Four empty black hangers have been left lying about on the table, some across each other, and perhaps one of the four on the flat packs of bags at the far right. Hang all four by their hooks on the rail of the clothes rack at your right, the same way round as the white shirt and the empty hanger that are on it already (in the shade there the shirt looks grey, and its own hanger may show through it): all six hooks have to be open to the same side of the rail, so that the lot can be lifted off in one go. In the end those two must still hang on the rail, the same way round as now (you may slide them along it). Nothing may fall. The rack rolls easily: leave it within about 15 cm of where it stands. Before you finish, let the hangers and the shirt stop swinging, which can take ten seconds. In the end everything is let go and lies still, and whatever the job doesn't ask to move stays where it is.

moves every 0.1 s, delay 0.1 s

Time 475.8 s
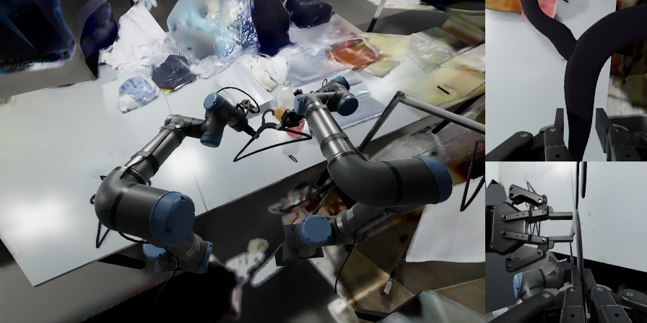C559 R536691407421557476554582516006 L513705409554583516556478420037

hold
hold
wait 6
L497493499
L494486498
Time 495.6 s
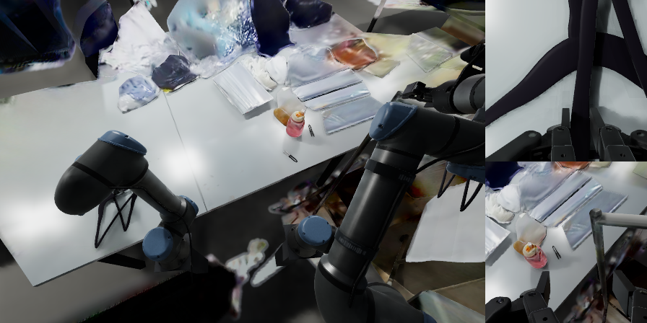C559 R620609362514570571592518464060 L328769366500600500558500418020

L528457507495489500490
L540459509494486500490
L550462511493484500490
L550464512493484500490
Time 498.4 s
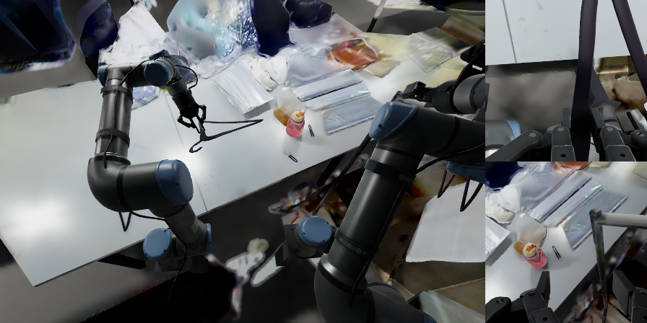C559 R620609362514570571592518464060 L455680398537584461587483547020

L542473511494487500490
L532480508496490500490
L515491504498495500490
L507496502
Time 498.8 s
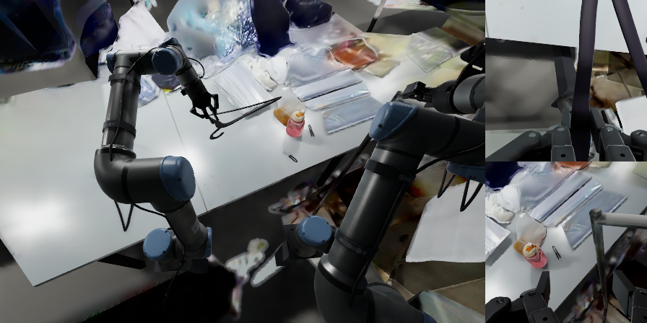C559 R620609362514570571592518464060 L469670401544581462578487561020

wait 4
R498501502499498499500
R492503510499493497500
R482505520499485493500
R472509531500477490500
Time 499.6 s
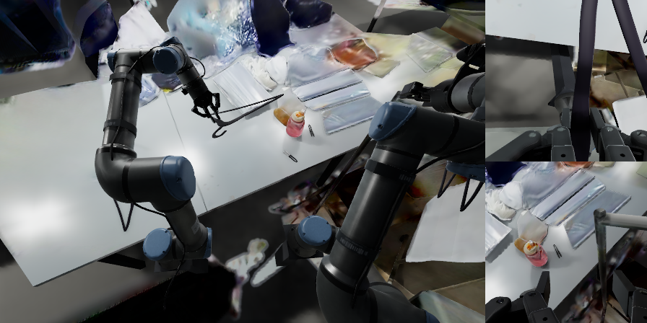C559 R618609364512570571594516469060 L470670402544581462578487562020

R460511537500470486500
R449514542501464484500
R438516543502459481500
R429518542504456480500
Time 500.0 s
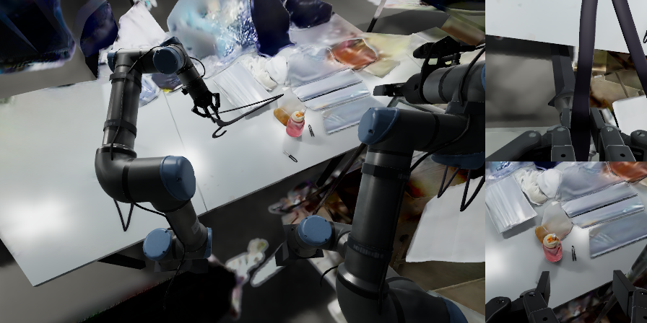C559 R603614378496568573600498508060 L470670402544581462578487562020

R419519537506453479500
R413520530509452478500
R409521521511452479500
R407520512512453480500
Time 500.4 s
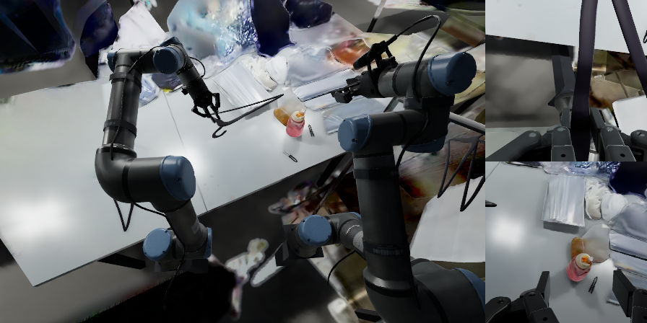C559 R573621390471566569575471560060 L470670402544581462578487562020

R409520504513455482500
R414519496514457484500
R423518489514461486500
R433515485513466489500
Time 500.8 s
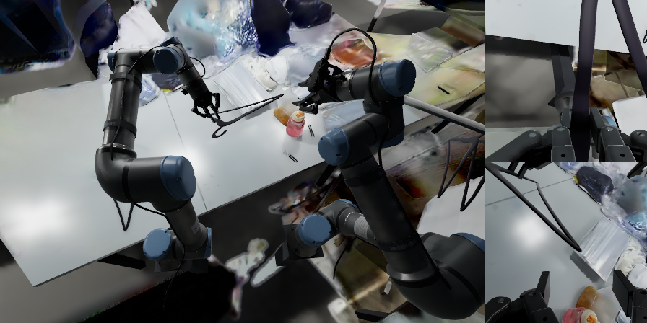C559 R540628390449564557524446581060 L470670402544581462578487562020

R445513484511472491500
R459510486508479494500
R475506490505487496500
R489502496502495499500
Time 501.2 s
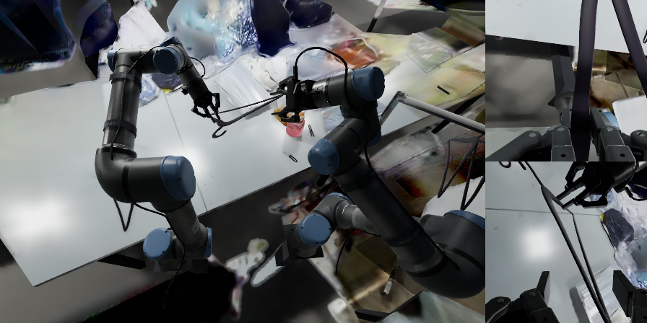C559 R521632384438563546491435576060 L470670402544581462578487562020

R497500499
R500500500
hold
hold
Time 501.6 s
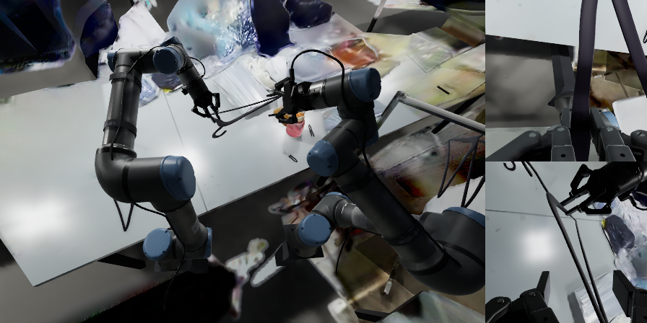C559 R520633383437563545488434575060 L470670402544581462578487562020

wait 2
R495504501503498498500
R490507502506496497500
R487509503508495496500
R490507502506496497500
R490507502506496496500
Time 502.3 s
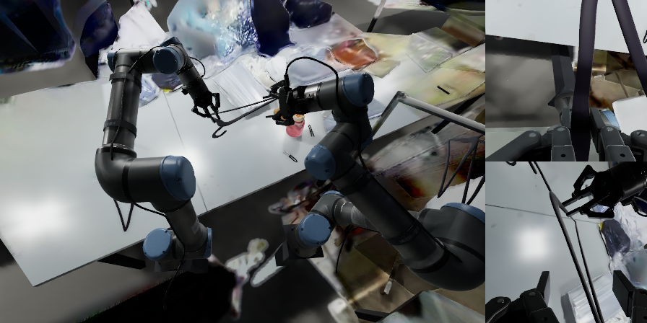C559 R517635384437562547483430569060 L470670402544581462578487562020

R489508502506496496500
R487509503507495496500
R490507502506496497500
R490507502506496497500
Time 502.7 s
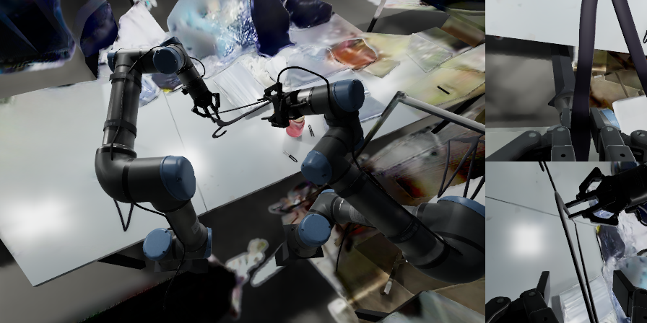C559 R513638385437561549476426563060 L470670402544581462578487562020

R489508502506496496500
R487509502507495496500
R490507502506496497500
R489508502506496497500
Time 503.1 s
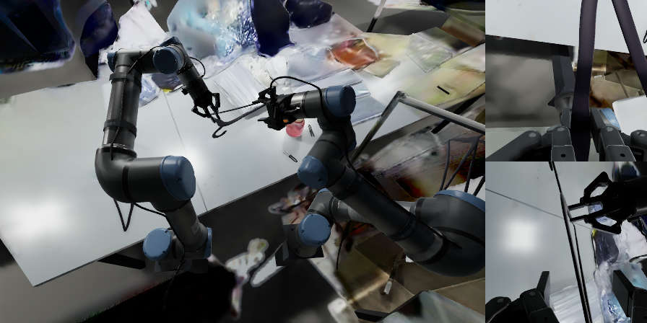C559 R509641385437559550470422555060 L470670402544581462578487562020

R489508502507496496500
R486509502508495496500
R490507502506497497500
R491506502505497497500
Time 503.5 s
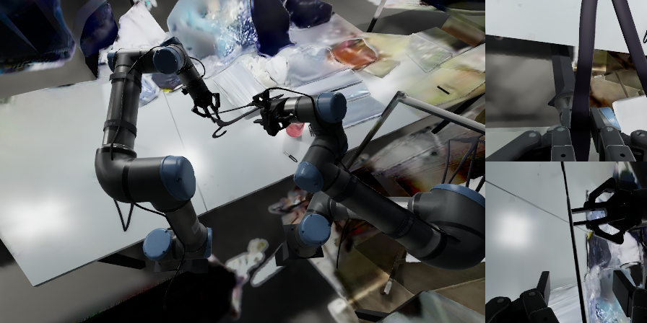C559 R505643386437557552464419546060 L470670402544581462578487562020

R491507502505497497500
R490507502505496497500
R491507502505497497500
R492506501504497497500
